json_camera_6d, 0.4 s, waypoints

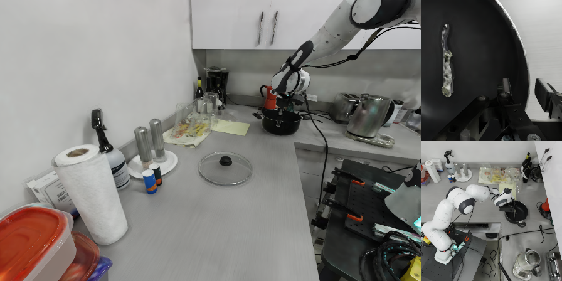R 415 -104 1047, 2 86 50, -41 47 -78, 34. Camera 494, 1 -88 -48
{"arm": {"position": [0.415, -0.104, 1.047], "rotation": [0.913, 0.187, -0.362, -0.407, 0.468, -0.785], "gripper": 0.034}}

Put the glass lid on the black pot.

{"arm": {"position": [0.409, -0.156, 1.011], "rotation": [0.917, 0.190, -0.352, -0.399, 0.476, -0.784], "gripper": 0.075}}
